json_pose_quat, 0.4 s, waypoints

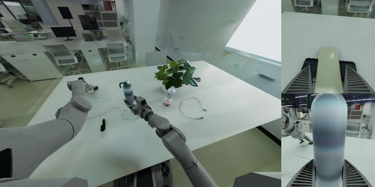R 466 104 154, 78 57 -26, 59 -81 0, 69. L 738 590 30, 67 33 -66, 44 -90 0, 82. Base. Camera 58 21 629, 70 -1 -71, -2 -100 0
{"right": {"position": [0.466, 0.104, 0.154], "rotation": [0.190, -0.754, -0.246, -0.579], "gripper": 0.069}, "left": {"position": [0.738, 0.590, 0.030], "rotation": [0.093, -0.888, -0.203, -0.401], "gripper": 0.082}, "base": [0.000, 0.000, 0.000]}

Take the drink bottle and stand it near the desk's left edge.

{"right": {"gripper": 0.028}, "left": {"position": [0.731, 0.584, 0.073], "rotation": [0.090, -0.888, -0.203, -0.403], "gripper": 0.108}}
